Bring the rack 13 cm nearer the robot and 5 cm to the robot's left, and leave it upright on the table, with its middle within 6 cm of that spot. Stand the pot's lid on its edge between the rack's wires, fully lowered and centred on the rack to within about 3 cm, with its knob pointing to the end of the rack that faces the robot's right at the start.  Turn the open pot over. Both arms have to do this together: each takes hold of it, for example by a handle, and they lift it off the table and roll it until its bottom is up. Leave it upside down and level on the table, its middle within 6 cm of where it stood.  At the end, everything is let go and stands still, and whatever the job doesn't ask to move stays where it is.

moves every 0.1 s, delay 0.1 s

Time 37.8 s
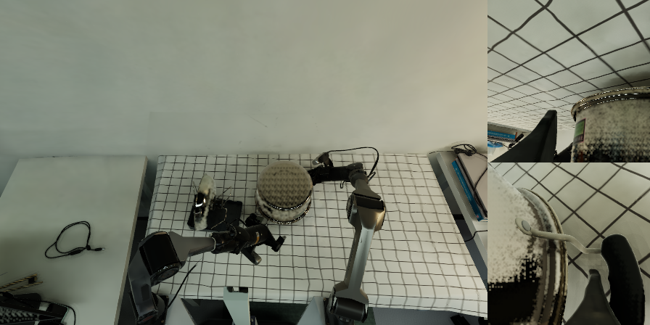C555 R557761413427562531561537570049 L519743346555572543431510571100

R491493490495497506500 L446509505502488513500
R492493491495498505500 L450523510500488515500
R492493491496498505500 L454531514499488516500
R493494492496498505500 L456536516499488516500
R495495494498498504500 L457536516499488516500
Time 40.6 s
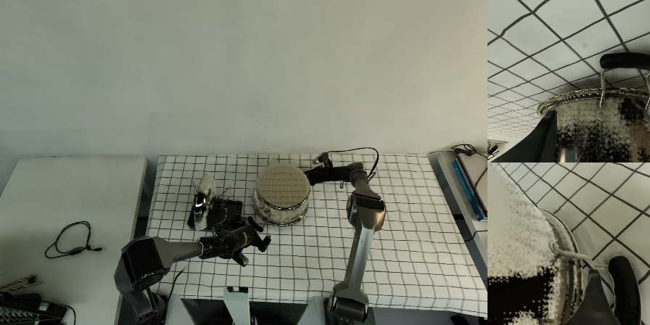C555 R555760411424559528558542570049 L506745348541577549423500564100

R513482500501503498500
R522472500502505498500
R529465499503507497500
R527469499503506497500
R522475498502505498500
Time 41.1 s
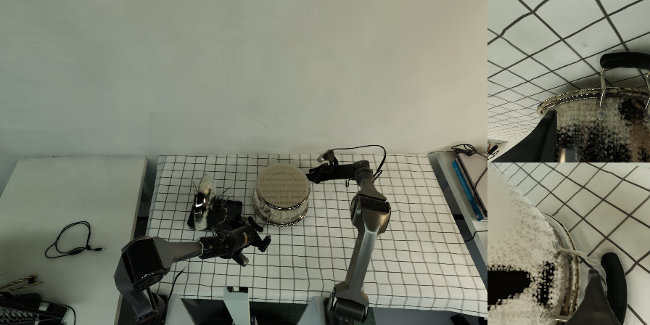C555 R560753410427560531562539568049 L506745348541577549423500564100

R514485499501504499500
R508491499
R505494500
R504495500
R504494501
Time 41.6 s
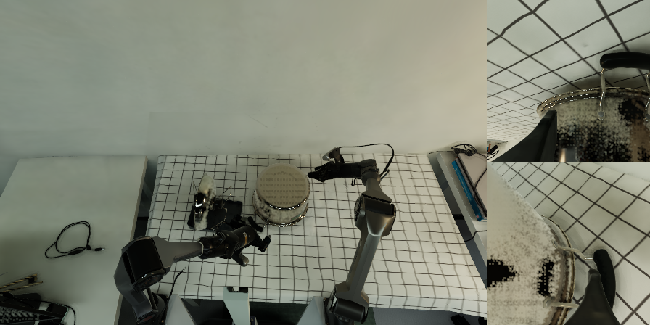C555 R564749409428561534564537567049 L506745348541577549423500564100

R504494501
R504495501
R503497501
hold
hold
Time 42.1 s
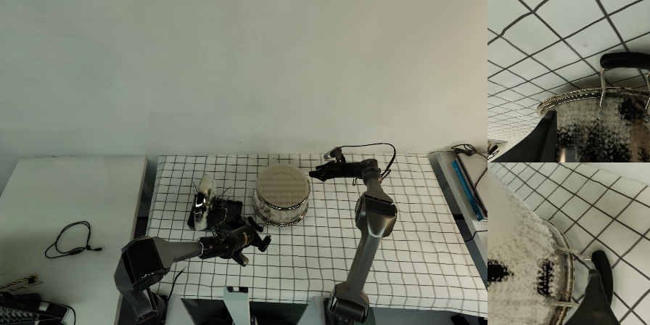C555 R565748410429561535565537566049 L506745348541577549423500564100

hold
hold
hold
hold
hold
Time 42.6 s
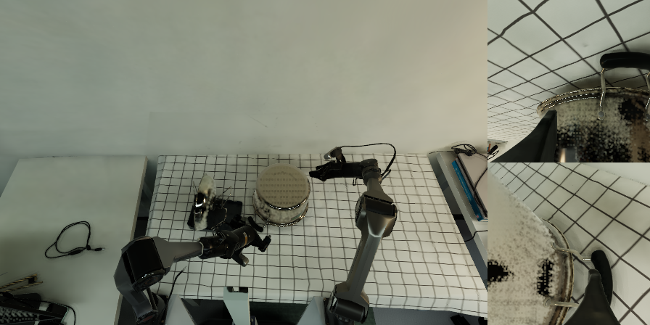C555 R565748410429561535565537566049 L506745348541577549423500564100

hold
hold
hold
hold
hold
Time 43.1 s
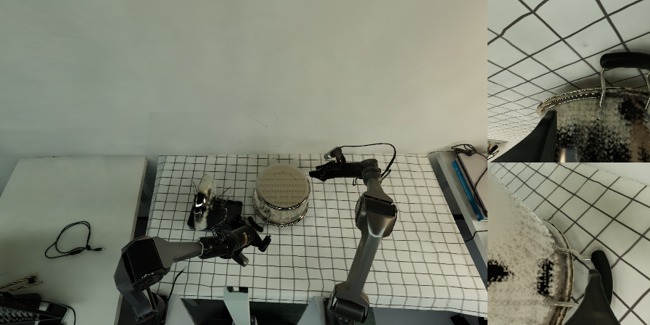C555 R565748410429561535565537566049 L506745348541577549423500564100

hold
hold
hold
hold
hold
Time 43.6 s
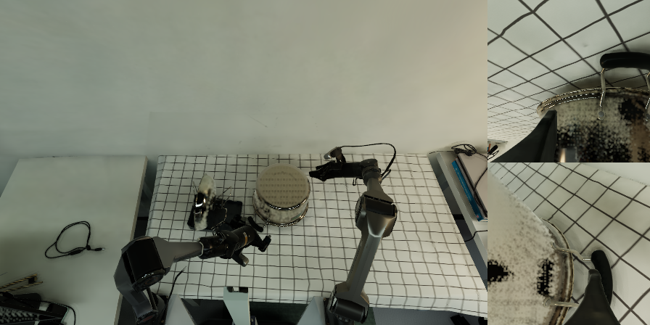C555 R565748410429561535565537566049 L506745348541577549423500564100

done
